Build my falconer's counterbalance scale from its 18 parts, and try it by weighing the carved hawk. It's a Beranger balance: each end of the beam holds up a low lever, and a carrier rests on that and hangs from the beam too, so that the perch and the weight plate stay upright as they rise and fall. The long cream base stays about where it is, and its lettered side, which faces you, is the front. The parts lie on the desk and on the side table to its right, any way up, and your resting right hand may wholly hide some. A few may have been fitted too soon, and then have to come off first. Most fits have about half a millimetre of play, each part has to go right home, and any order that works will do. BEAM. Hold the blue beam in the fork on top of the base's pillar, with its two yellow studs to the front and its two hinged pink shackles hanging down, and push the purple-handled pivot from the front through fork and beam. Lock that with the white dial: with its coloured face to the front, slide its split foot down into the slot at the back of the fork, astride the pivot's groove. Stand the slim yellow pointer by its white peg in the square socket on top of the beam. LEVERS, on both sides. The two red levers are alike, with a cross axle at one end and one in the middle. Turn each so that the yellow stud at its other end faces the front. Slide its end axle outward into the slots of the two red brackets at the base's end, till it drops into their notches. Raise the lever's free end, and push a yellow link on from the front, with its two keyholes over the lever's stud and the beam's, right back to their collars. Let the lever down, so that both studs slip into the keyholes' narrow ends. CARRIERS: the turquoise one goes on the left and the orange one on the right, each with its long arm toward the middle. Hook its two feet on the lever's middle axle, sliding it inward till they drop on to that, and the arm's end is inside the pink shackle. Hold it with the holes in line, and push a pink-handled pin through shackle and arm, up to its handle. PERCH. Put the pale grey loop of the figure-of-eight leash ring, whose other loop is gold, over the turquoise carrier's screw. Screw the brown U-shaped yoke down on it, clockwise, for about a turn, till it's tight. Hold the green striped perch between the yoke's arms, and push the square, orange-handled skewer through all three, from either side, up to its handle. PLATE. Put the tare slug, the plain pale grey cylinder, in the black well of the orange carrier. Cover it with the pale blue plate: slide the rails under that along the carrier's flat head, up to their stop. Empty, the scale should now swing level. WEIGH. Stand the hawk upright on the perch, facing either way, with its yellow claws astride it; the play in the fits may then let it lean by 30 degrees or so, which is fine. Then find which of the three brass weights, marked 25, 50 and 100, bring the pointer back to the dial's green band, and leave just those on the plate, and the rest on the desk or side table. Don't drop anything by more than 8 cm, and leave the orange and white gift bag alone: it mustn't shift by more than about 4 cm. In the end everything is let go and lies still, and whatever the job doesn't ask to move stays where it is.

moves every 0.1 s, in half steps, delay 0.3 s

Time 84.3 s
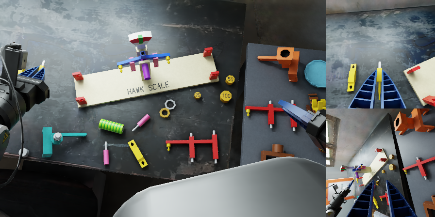C573 R567680308447553566556581480024e609630197 L422704340515565575598500481009e404641224

hold
hold
hold
hold
hold
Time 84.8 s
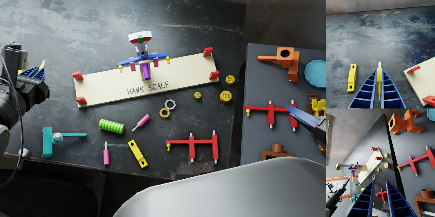C573 R570680306449556565559578479024e609627195 L422704340515565575598500481009e404641224

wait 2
L509494497501512511492
L521486492501524523492
L531480489501528528492
L533478490501528528492
L533476488499528529492
L534474486499528529492
L538470487501530528492
L538472485499530529492
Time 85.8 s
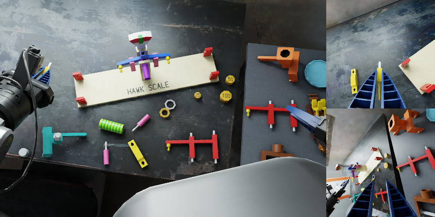C573 R570680306449556565559578479024e609627195 L427700337515568572590520462009e401638225

L540468488499528529492
L542466488501528528492
L544468489501530528492
L544468489501530528492
L545466491501528530492
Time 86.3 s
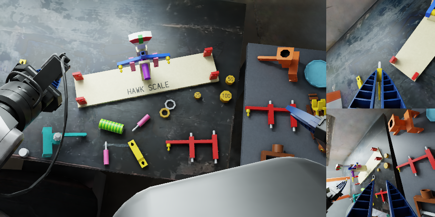C573 R570680306449556565559578479024e609627195 L436693333514573567570541441009e399632228

L545468491499528529492
L551466493500530527492
L550466495501528528492
L552470496501528528492
L551470498500530527492
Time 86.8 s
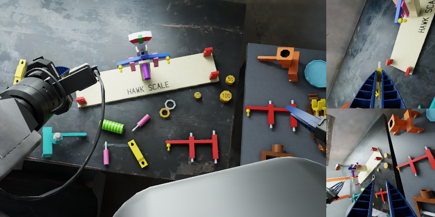C573 R570680306449556565559578479024e609627195 L446685330511576564540555427009e398627235

L544476502499526523492
L537480504501520517492
L532484500501516515492
L525488500500514513492
L527488502500514513492e511476531
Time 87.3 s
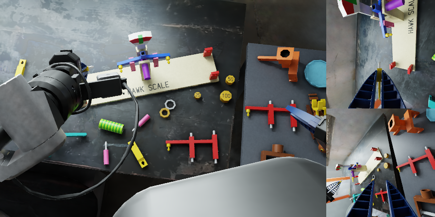C573 R570680306449556565559578479024e609627195 L457679329507579561509561421009e402624245

L528488503499516515492e514470536
L528486505501518517492
L520490502500514513492
L522492503500514513492
L526490504499516516492e520468536
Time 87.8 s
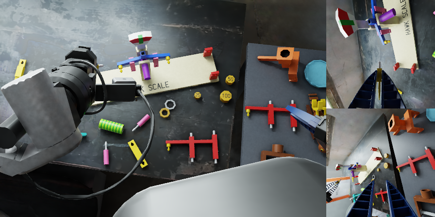C573 R570680306449556565559578479024e609627195 L463675330505579561491561421009e405620252

L532488506500518519492e524460542
L521490507500512513492
L521494507500514513492
L523494507501516517492
L529492507500518519492e531462535
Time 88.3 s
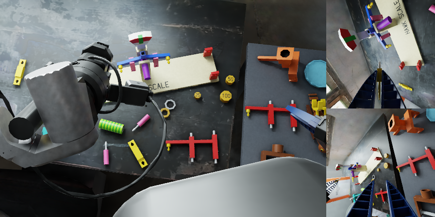C573 R570680306449556565559578479024e609627195 L468673330503580560474559423009e409614258

L530492510500520521492e533452536
L529490514500522521492
L528492511500520519492
L526496511500518519492
L527498513499520523492e539460528
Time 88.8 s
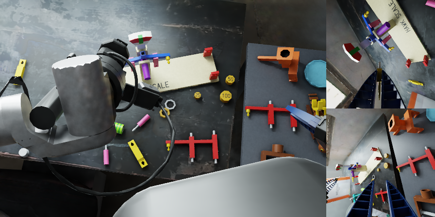C573 R570680306449556565559578479024e609627195 L475671332499580560453552429009e416607266

L523498512500518519492e536454524
L520496515502520520492
L523502514499522523492
L522502511498518518492
L519502512501518517492e535468516
